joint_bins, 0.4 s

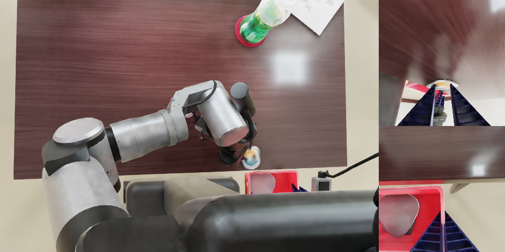R joints 61 -22 18 -114 6 13 -73, 19 -259 -31, 52 1 -85, 1 -100 0, 5. L joints -33 21 -65 -96 57 64 -32, 121 -98 14, -29 -45 -85, 84 -55 1, 28. Camera 143 212 865, 6 -18 -98, -2 -98 18

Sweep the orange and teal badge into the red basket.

128 128 128 128 128 128 128 0 123 116 123 137 127 130 130 67
